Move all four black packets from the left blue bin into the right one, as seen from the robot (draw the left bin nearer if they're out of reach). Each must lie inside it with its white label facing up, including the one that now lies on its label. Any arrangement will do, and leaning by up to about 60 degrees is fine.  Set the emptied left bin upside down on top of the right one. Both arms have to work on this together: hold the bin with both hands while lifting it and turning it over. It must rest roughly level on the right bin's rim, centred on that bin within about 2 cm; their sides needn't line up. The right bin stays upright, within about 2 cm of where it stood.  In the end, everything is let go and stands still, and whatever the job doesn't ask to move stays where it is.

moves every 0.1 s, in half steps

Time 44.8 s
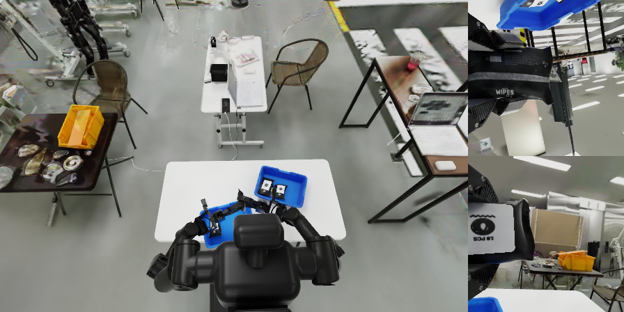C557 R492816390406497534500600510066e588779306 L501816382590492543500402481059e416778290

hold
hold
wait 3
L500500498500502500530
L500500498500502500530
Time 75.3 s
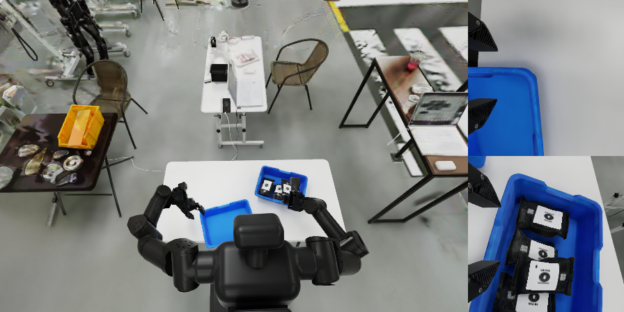C557 R558848403478586546596527495069e608767305 L435851378530595490593473525061e400753324

R462506456486482509500
R460504460486484507500
R460504462486484505500
R460504462484484503500
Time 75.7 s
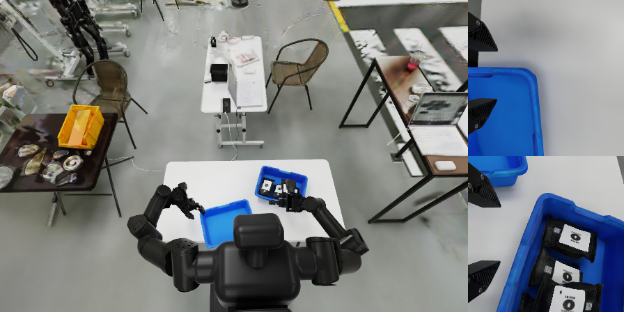C557 R550849395470589535595531503069e609766307 L435851378530595490593473525061e400753324

R458504464482486499500
R458502466482486497500
R456500466482486497500 Le494490502
R458502466482486495500 Le494490502
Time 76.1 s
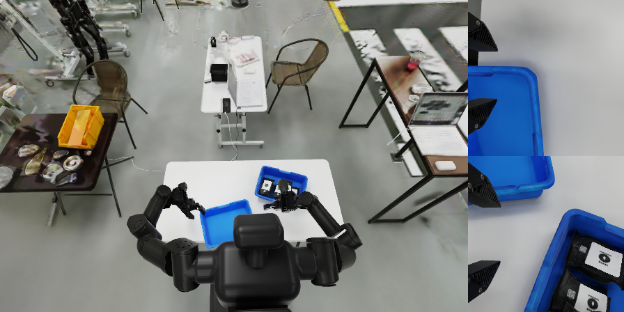C557 R541850386469594517595530509069e603768314 L435851378531595490593472525061e399752324

R456502464482486495495
R456502464482486497495
R456502464482486497495
R458502466482486495500
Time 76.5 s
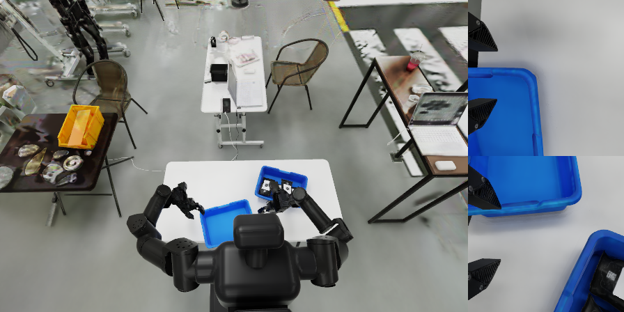C557 R532851377471596500595529514065e597769320 L434851378530595490593473525061e399752325

R473500481490490497500
R477500485490492499500
R477502477488492497500
R473502477490492497500
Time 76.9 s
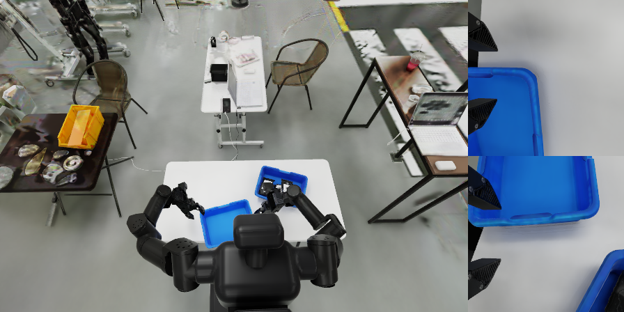C557 R527851373473596491594528517064e591769325 L435851378530595490593473525061e399752325

R483502487494494498500
R487502489494496498500
R487500489494496498500
R487502487494494498500
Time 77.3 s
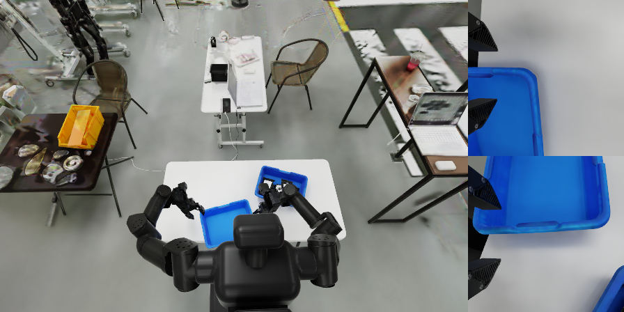C557 R524851370475596486594528519064e588769328 L435851378530595490593473525061e399752325

R489502491494496498500e497490518
R489500491496496498500e499488518
R494500492496496498500
R493502490496496498500
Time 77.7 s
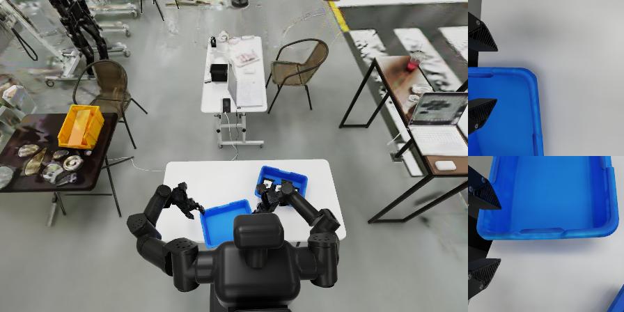C557 R522851368476595482594528521064e587768330 L435851378530595490593473525061e399752325

R496502494
hold
hold
hold
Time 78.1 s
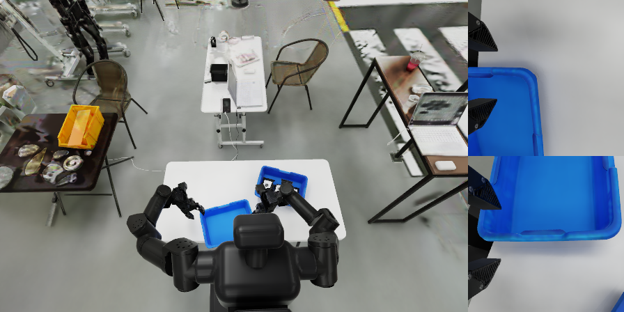C557 R521851368476595481594528521064e586768331 L435851378530595490593473525061e399752325

R496522496498498500479 L506522498500500500481
R492546494498498500479 L512546493500502500481
R489556491500498500484 L515558487500502500486
R489550491500496500494 L515554487498500500495
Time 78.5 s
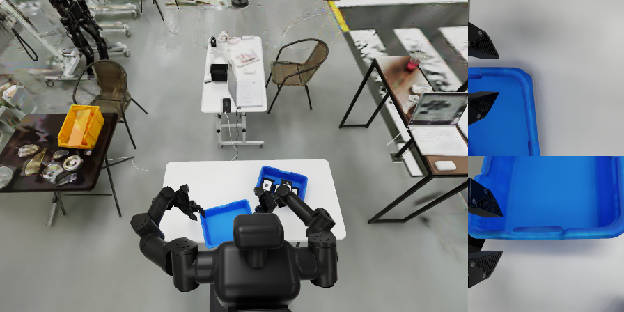C557 R520860367477595481593528523044e582768332 L436859378530595491593472524043e402754326

R492532492 L509536487
R492524496 L510530491
R494526498 L508530494
R494524494e495494510 L510528493
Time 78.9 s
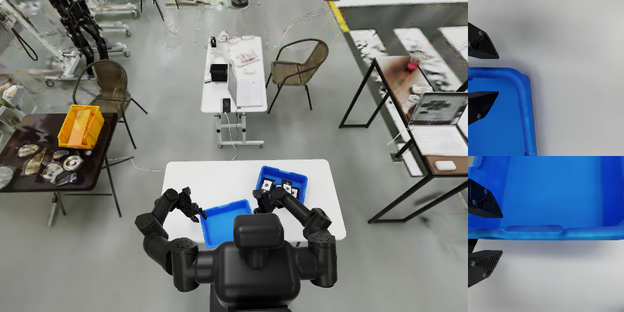C557 R518866366476595480593528524043e579769332 L438865377530595490593473524043e405756327

R496518496e497492510 L508522494
R502516500 L506518496
R502516500 L504516496
R496514496 L506516496
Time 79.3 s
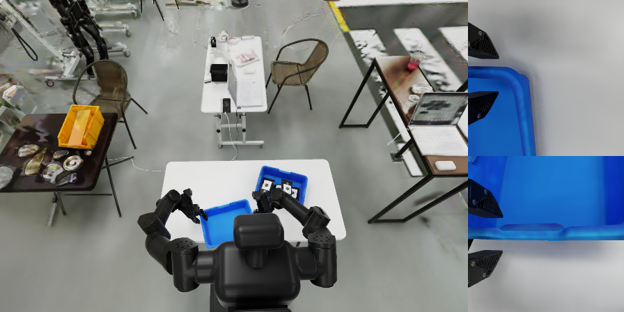C557 R518869365477595480593528524043e578768334 L439869376530595490593473524043e408758328

R496514496 L506516498
R496514496 L506516496
R498510498 L502510498
R498504500500500500467 L500506498500500500460
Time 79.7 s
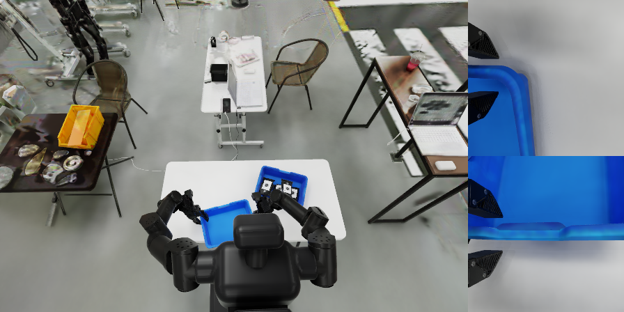C557 R517872365477595480593528524039e577768334 L440871376531595490593473524037e409759328

R498500502500500500467 L500502500500500500460
R498500500500500500476 L500502498500500500469
R500500500500500500492 L500502500500500500485
R496498498 L502502500500500500485
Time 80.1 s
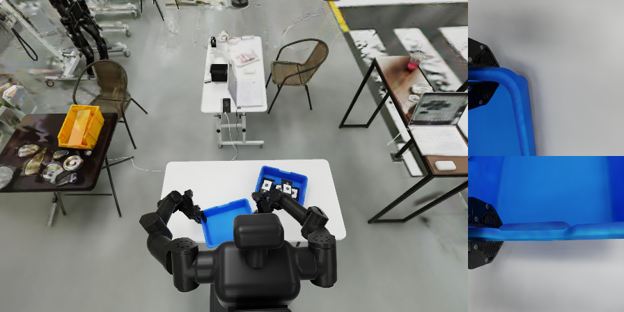C557 R518872365477595480593527524014e577768334 L440871376530595490593473524016e409759328

R496498498 L502500500500500500485
R496498498
R496498498500500502506 L502500500
R496498498 L502500500
L502500500
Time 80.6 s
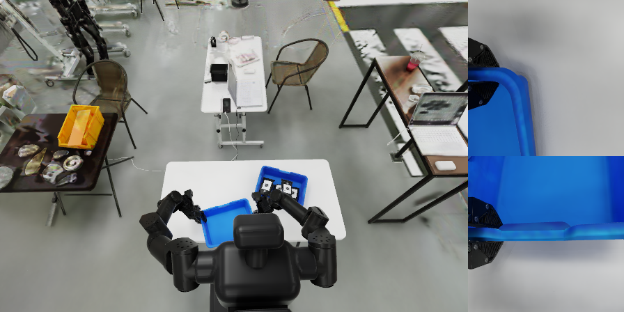C557 R518872365477595480593527524014e578768333 L440871376530595490593473524016e408758327

L502500500
L502500500
R493464526516500499500 L497462524516500499490
R489428553532498498500 L493424550532500496490
R485414563538498500500 L489404555538500494490
R489418559538498500500 L493406550538500496490
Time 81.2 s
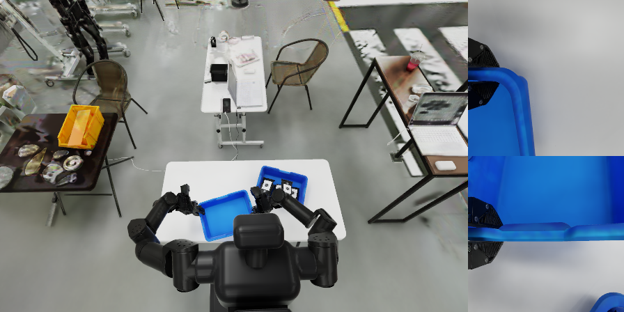C557 R516858376479598501593520530014e585769329 L438857386531594511593467518016e397754318

R493438554538498500500 L496424544538500498490
R495454552538498500500 L498442542538500498490
R499464546538498500500 L502452538536500496490
R499466546538498500500 L504456536536500496490
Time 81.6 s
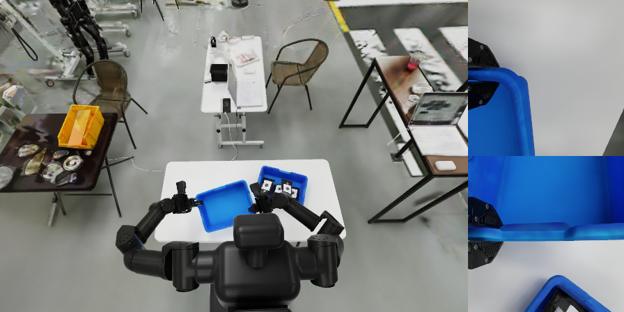C557 R515848388479593529593510535014e592769325 L437845397531587538592463509016e388749308

R502468542538500500500 L506458534538502498490
R504472540536498498500 L508460530536502498490
R506464536536498498500 L511454523534502498490
R508452536538500498500 L513444525536502498490
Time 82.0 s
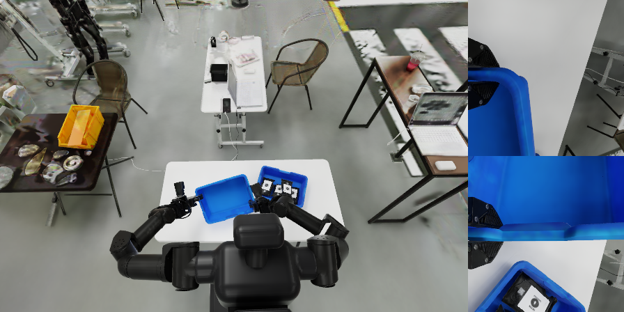C557 R516840398479582554593500536014e597769320 L437835406532573561592461498016e385746301

R512446533538500498500 L515440523536502498490
R512446529536500498500 L517440519536502498490
R514446527536500498500 L519440517536502498490
R515446525538500498500 L521442517536502498490e505516474
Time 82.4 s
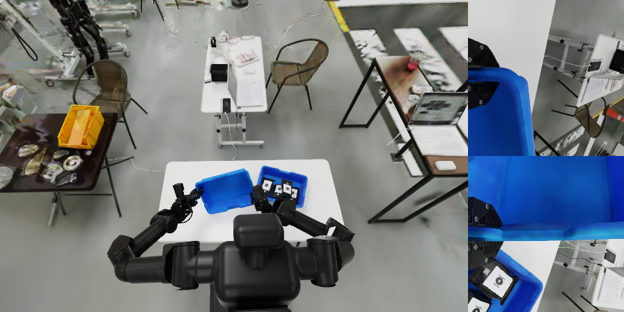C557 R518829404480567572593490535014e601768316 L439823411532555577592463489016e384746297

R519444523538500498500 L525444515536504498490e509524477
R521444519538500496500 L527446513536504496490
R525442517538502496500 L529446510536504496490
R527442515536504496500 L531446510536504496490
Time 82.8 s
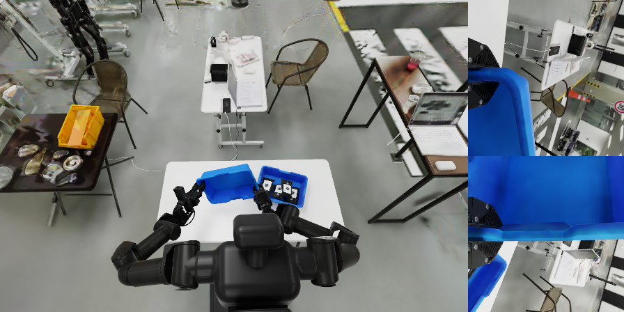C557 R522815410482541589593478529014e606767312 L444808416534528590591467475016e387752293

R529442510536504496500 L533448510534506494490
R531438508538504494500 L535448510536506494490
R520466503522502495500 L524470505520504497490
R508496500 L512498499
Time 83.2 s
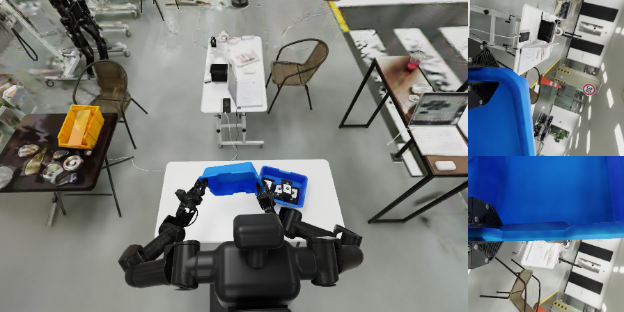C557 R527805411485524596593471522014e608766309 L448800418537510592590470468016e391758292

L506500498
L506500498
L506500498
L506498498
L506498498
L506498498
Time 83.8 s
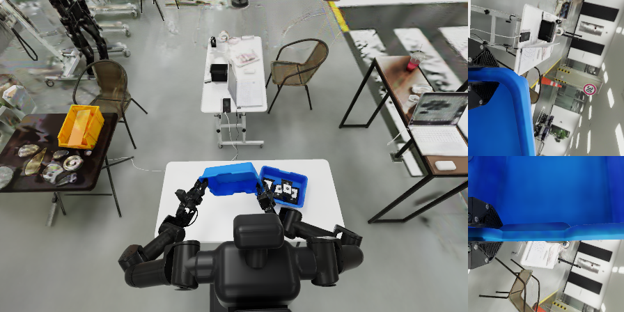C557 R527805411485523596593471522014e608766309 L448800417537510592590470467016e391758292

L504500500
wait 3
R500498500500500500532
R500498500500500500532
R500500500500500500524 L494500502
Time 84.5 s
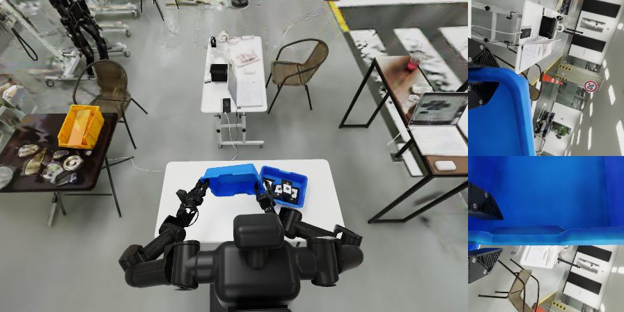C557 R527805411485523596593470522040e608766309 L450800417539510592589470466016e391758292

R502500500500500500508 L490498505
L492498504
L494498502
L494498502
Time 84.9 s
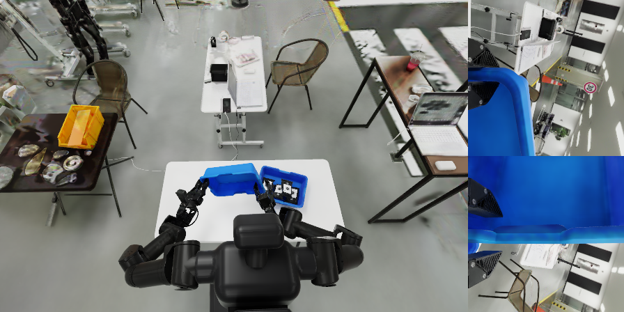C557 R527805411484523596593470522045e609765309 L449800417538510592589470467016e391758292

L496500502
R503494478
R507490454
R509492441
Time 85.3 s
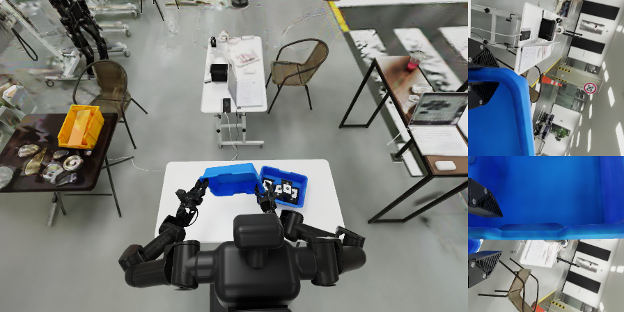C557 R528803406485523596593470522045e612763307 L449800417538510592589470467016e391758292

R509492441
R518484459494484502510
R527478476490470505510
R542472498492468504516
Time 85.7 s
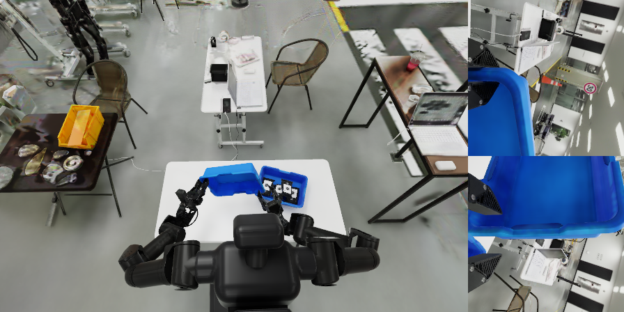C557 R531800398469527591589475537054e621753303 L449800417538510592589470467016e391758292

R538472508494468504512
R533476514494468502516
R525480517492468502512
R517480519494468502516
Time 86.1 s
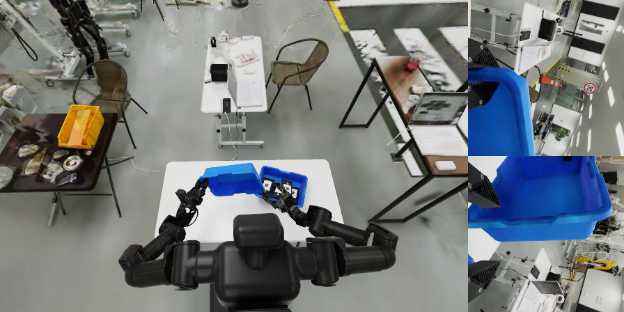C557 R534797398448531580579482558069e630740302 L449800417538510592589470467016e391758292

R511482519494468504512
R507484520492468504516
R507484522494468504512
R505482524494468504516
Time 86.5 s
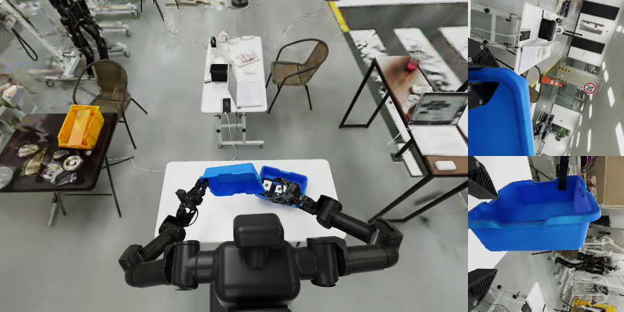C557 R534794400426533559559490580089e631736305 L449800417538510592589470467016e391758292

R503484524492468504512
R497484524494468504512
R493486526494468504508
R485488525494470506505
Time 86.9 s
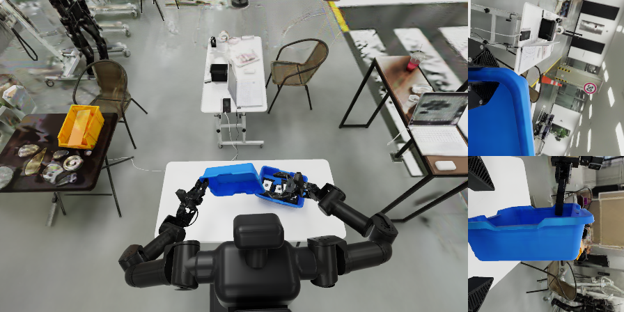C557 R532792402412533535536498593102e628739311 L449800417538510592589470467016e391758292

R481488525494476506500
R481494521496482504500
R485494517498486502500
R487498513496488502500
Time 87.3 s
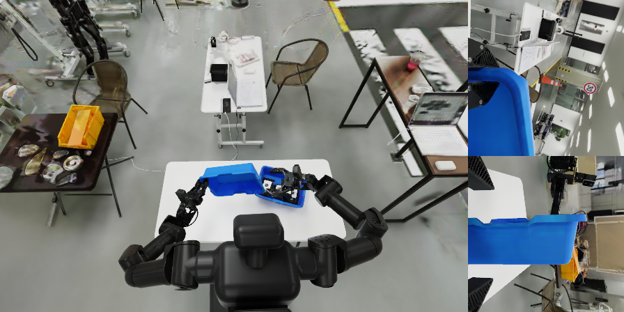C557 R528790405407531521523502597103e623744318 L449800417538510592589470467016e391758292

R487498511496488502500
R487500511496488502500
R487500511498488502500
R490500509498492500500
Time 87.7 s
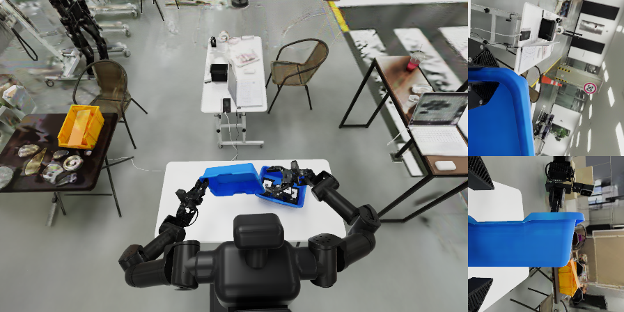C557 R526790406405530512514505599103e619746323 L449800417538510592589470467016e391758292

R496500506
R500500504
hold
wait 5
R483504511502498500500
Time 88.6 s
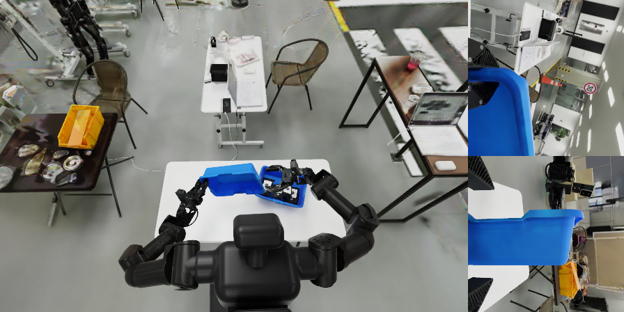C557 R525790407406531511513505599103e617746324 L449800417538510592589470467016e391758292

R469506522
R475502515
R478504507
R474508505
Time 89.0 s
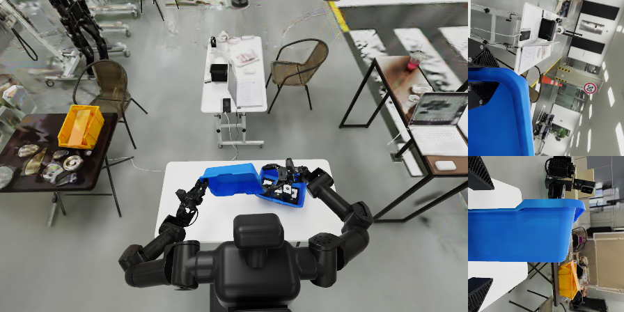C557 R520792409405531511513504599103e614748327 L449800417538510592589470467016e391758292

R472508504
R486504503
R490504503
R488504503
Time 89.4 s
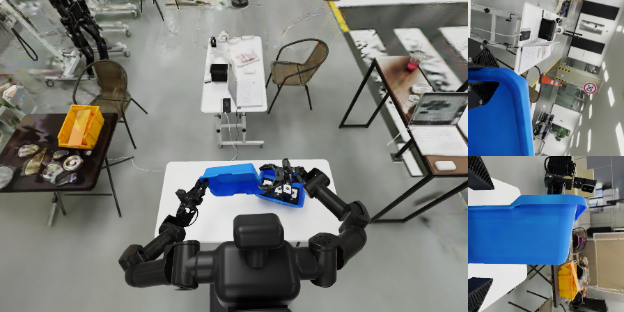C557 R516793410405531511512504599103e612750329 L449800417538510592589470467016e391758292

R484504501
R484504503
R486504503
R486504503
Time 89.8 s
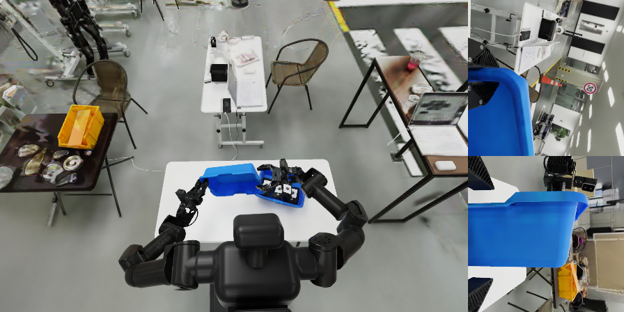C557 R513794410405531511512504599103e610751329 L449800417538510592589470467016e391758292

R492502502502500500460
R498500502502500500460
R502500502500500500460
R500500500500500500460
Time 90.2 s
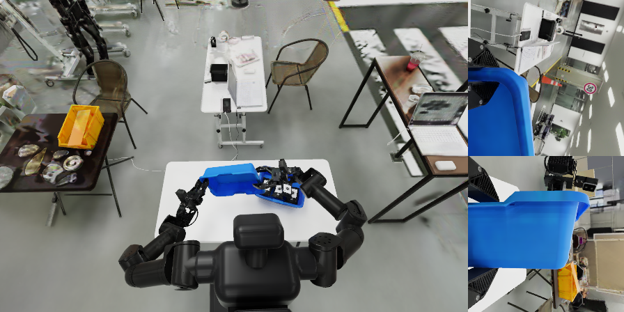C557 R513794410405531510512503599080e610751330 L449800417538510592589470467016e391758292

R500498500500500500460
R500498500500500500460
R500498500500500500460
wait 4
R506476496516500499490 L506476496510502501505
